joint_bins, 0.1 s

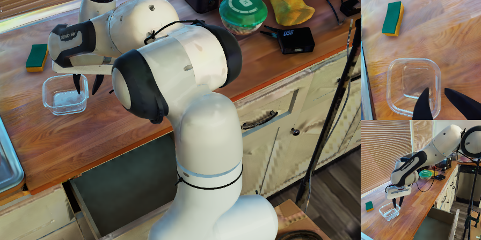R joints -10 15 13 -117 14 139 54, 608 65 237, 7 25 -97, -26 -93 -26, 33. Camera -287 216 1212, 55 -28 -79, -45 -89 0

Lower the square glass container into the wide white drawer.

128 128 128 128 128 128 127 83
